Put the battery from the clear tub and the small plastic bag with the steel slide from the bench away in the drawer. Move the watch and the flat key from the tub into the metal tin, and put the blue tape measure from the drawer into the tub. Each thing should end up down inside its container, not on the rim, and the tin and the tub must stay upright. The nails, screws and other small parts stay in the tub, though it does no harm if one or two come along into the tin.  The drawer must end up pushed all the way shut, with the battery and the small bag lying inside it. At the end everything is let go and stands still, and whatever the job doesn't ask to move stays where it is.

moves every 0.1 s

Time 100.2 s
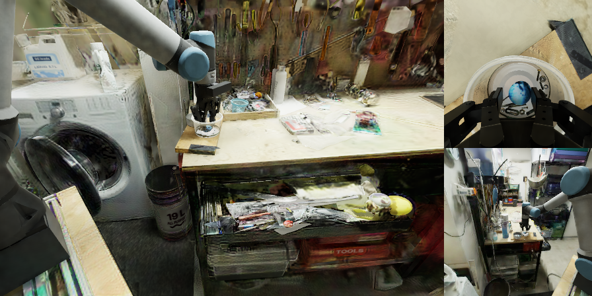C533 R489589430500600500435500424039

R500487500
R500477500
R500472500
R501467500500508500481
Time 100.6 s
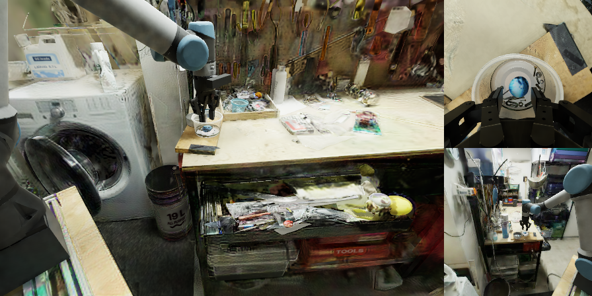C533 R488583430500600500435500424039

R501467500500516500481
R501467500500523500483
R500467500500523499500
R501478500500515499500
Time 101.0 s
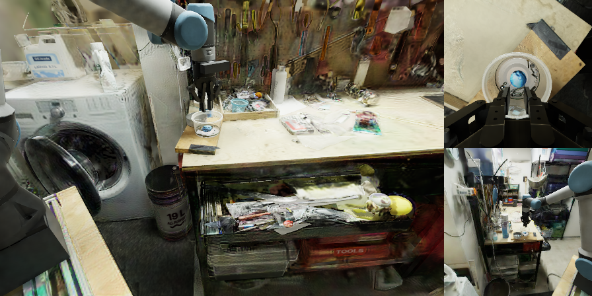C533 R488570429500600500417500444020

R501489500500506499500
R501498500
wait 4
R507502493501502501500
R524510473502506502500
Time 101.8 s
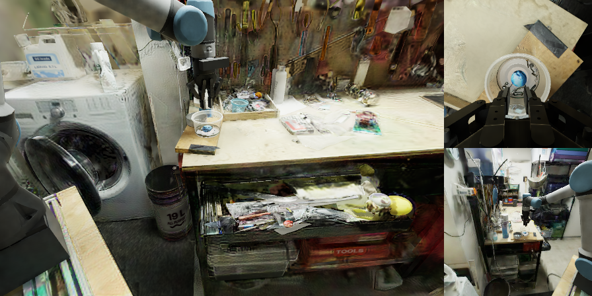C533 R490569428500600500415500447020

R545521444504512503500
R560531414506517504500
R564538392508521505500
R560541378509523504500
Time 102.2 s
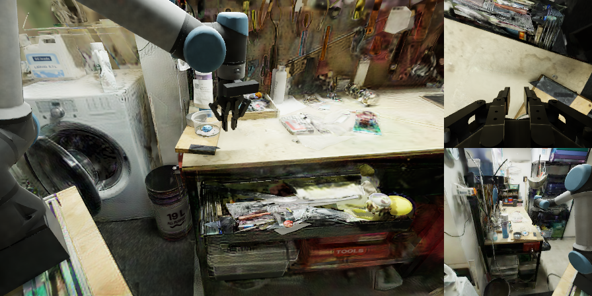C533 R511579397497600509406500466020

R549541375509523503500
R535537384509520502500
R521530405508516501500
R510520438505511501500
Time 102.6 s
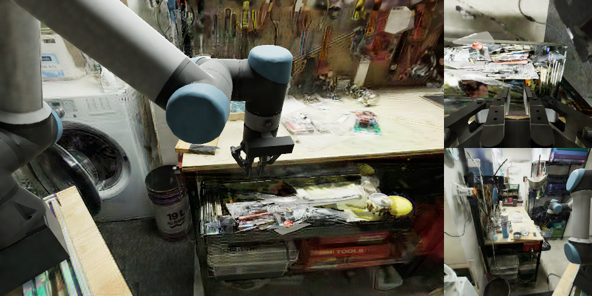C533 R524590358499598520401501490020

R502511472502505501500
R499506493
R498505500
R498505500
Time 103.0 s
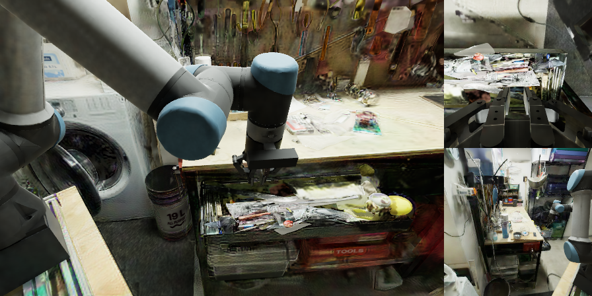C533 R524591354499598520400501492020

R498504500
R499503500
hold
hold
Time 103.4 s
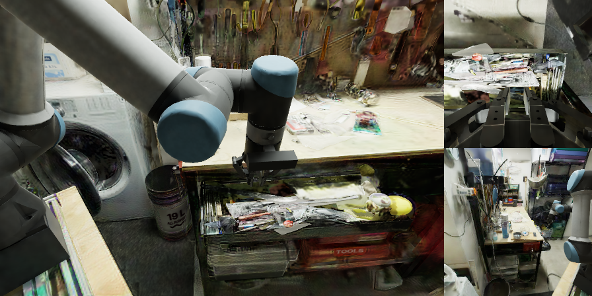C533 R524592354498598521400500492020

hold
R502512498502500500500
R507542492505500501500
R510580485510500502500
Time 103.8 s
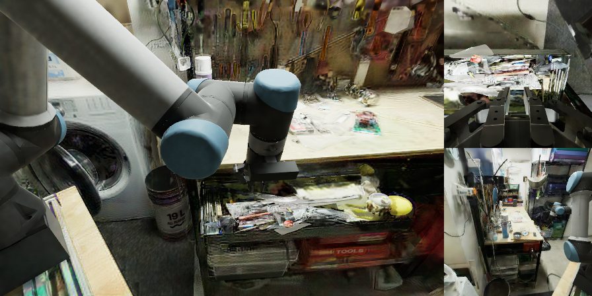C533 R525601352498597525400500492020

R508608481513500502500
R501615482514500501500
R494601485513500500500
R493569490509500499500
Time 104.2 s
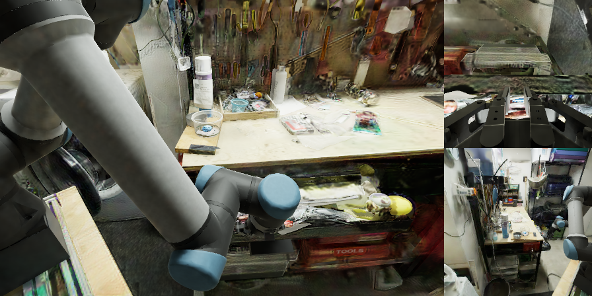C533 R525639346496592540400499492020

R496531495504500499500
R500508499
hold
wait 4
R501499506
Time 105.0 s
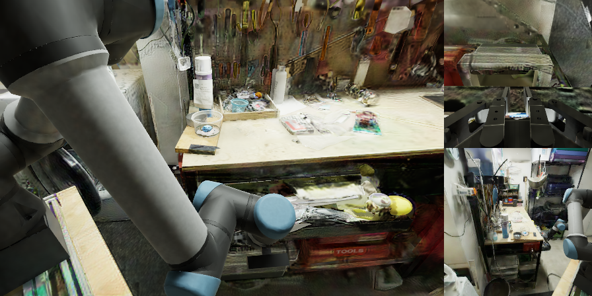C533 R524644346497591542400500492020

R500499512
R500500517
R499500517
R499500517
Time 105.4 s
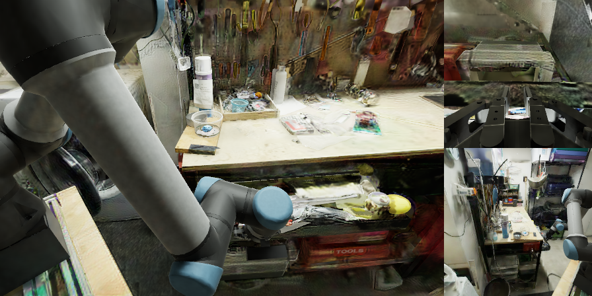C533 R524644350497591542400500492020

R498500518
R498500513
R498501513
R498501514
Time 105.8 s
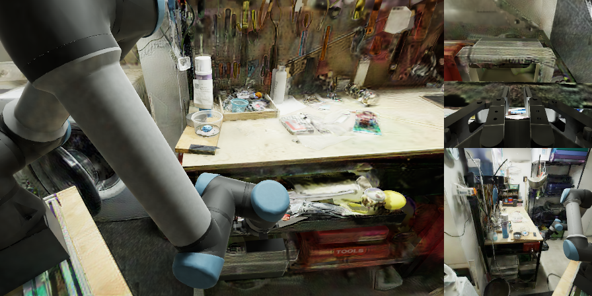C533 R524644355497591542400500492020

R497501518
R497501519
R497501519
R497502519
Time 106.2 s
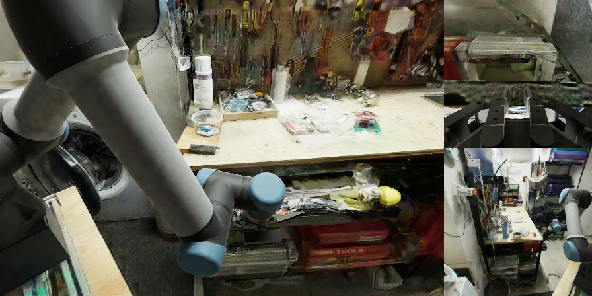C533 R524644361497591542400500492020

R497501513
R497502513
R497501514
R498501518
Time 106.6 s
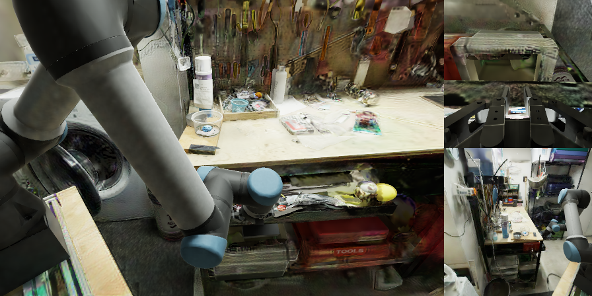C533 R523644366497591542400500492020

R497501518
R497501517
R498501516
R498501514
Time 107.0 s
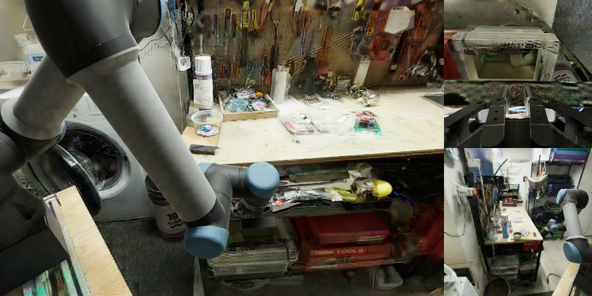C533 R523644371497591542400500492020

R498502513
R498501511
R498501510
R499501509
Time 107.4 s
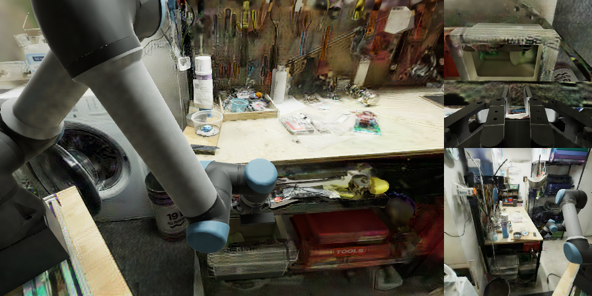C533 R522644375497591542400500492020

R499501509
R499501509
R499501508
R499501507
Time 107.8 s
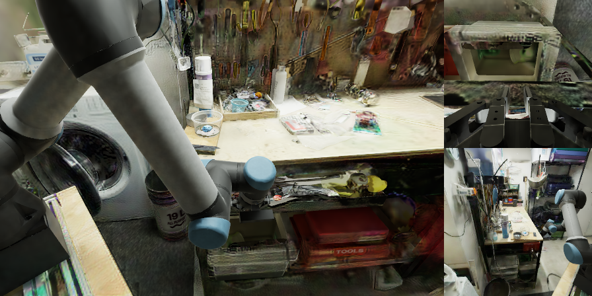C533 R522644377497591542400500492020

R499501506
R499501506
R499501506
R499501505
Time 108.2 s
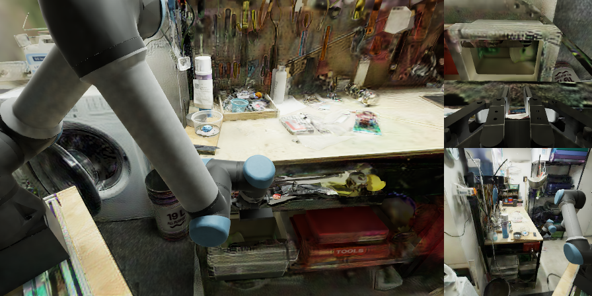C533 R522644378497591542400500492020

R499500505
R500500504
R500501505
R500501504
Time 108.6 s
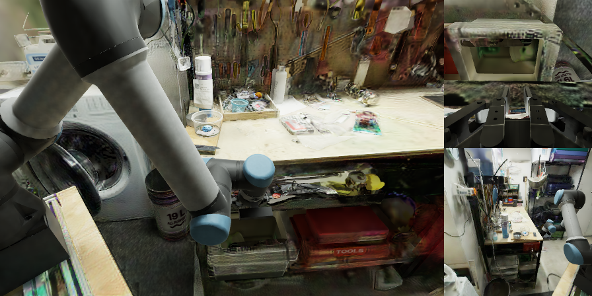C533 R522644379497591542400500492020

R499501505
R499500504
R499500504
R499500504
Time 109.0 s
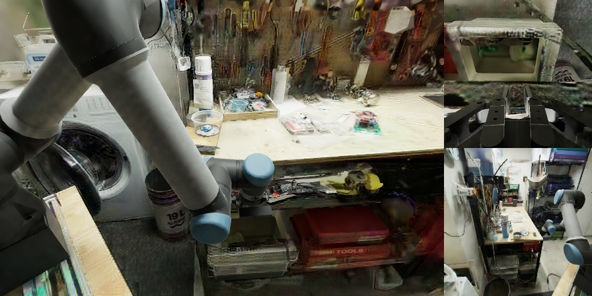C533 R522645381497591542400500492020

R499500505
R499500505
R500501504
R500501502
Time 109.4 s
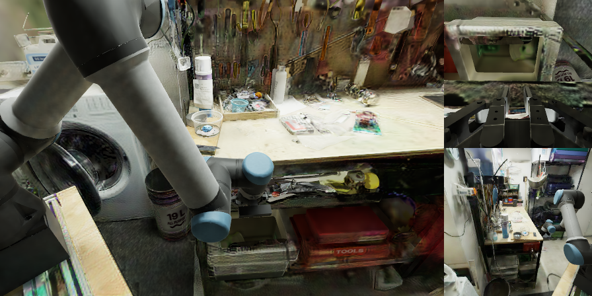C533 R522645382497591542400500492020

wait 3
R499500502
R499500502
R499500502
R500500502
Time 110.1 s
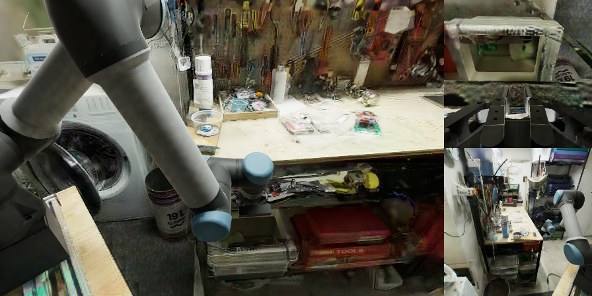C533 R522645382497591542400500492020

R500500502
R500500502
R500500502
R500500502
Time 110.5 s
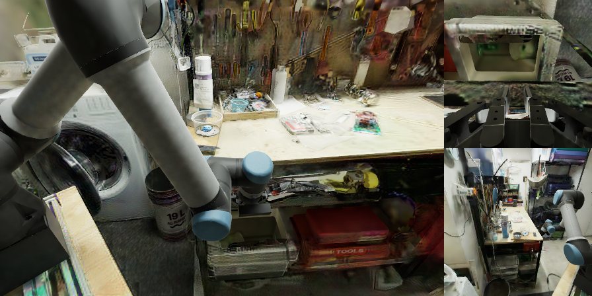C533 R522645383497591542400500492020

R500500502
R500500502
hold
R500500500
hold
R500500499
hold
R500485489500500500540
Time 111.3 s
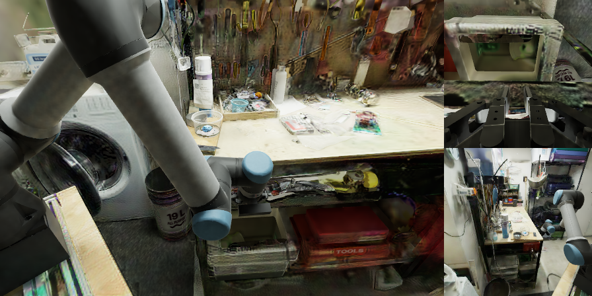C533 R521644383497591542400500492021

R501470479500500500540
R502457471500500500540
R503457471500500500540
R502471480500500500536
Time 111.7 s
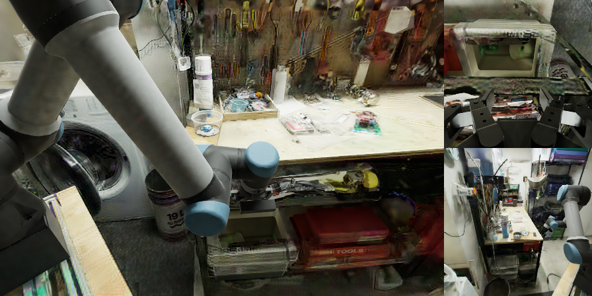C533 R522633376496591542400500492062

R502487490500500500523
R501498497499501500510
R501498497
R501498497
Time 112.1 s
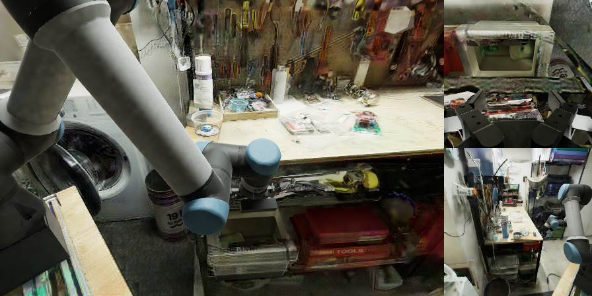C533 R522630374496591542400499493084

R501498497
R501498498
R501499498
hold
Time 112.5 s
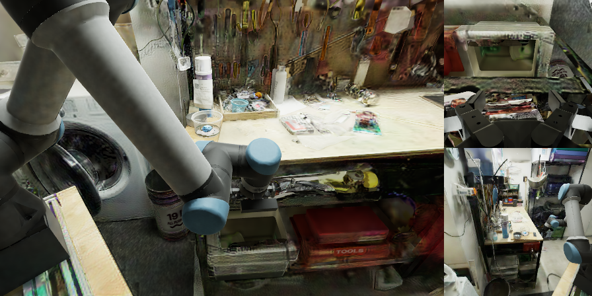C533 R522630373496591542400499493084

hold
hold
hold
hold
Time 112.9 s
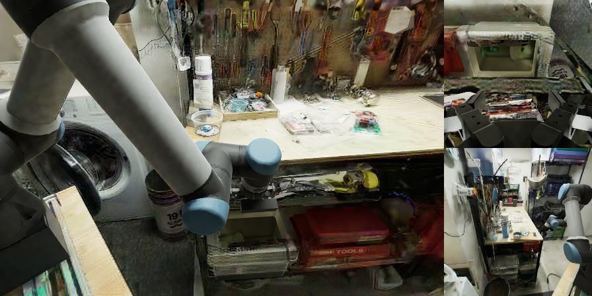C533 R522630373496591542400499493084

hold
hold
hold
hold
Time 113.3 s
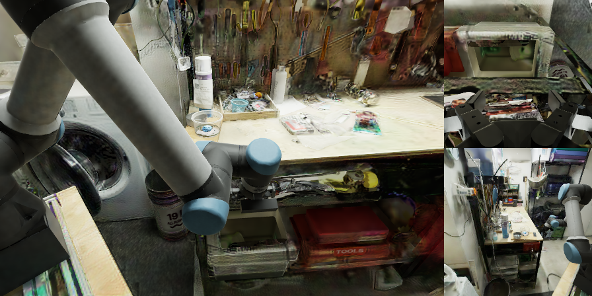C533 R522630373497591542400499493084

done
